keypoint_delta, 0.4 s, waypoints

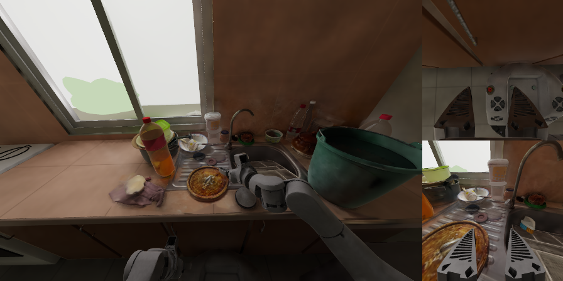R 82 495 481, -26 52 82, 95 0 31, 96. L -196 859 153, 0 99 17, 100 0 -2, 119. Base. Camera 556, -2 55 84, 100 3 0

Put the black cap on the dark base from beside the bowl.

R351494581519510514536513484 L500500500500500500500500500 B500500500
